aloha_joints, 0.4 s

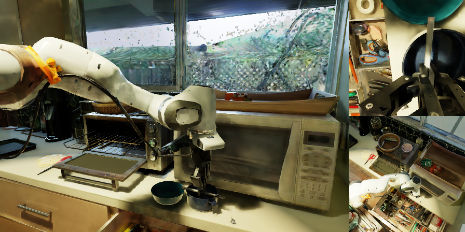R joints -16 38 -19 -79 14 117 51, 632 -365 59, 0 0 -100, 100 3 0, 9. Camera 25 -605 436, 86 48 -19, 48 -88 -1
[-0.277, 0.670, -0.336, -1.375, 0.240, 2.040, 0.885, 0.10]

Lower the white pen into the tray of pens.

[-0.278, 0.673, -0.337, -1.366, 0.240, 2.024, 0.885, 0.00]
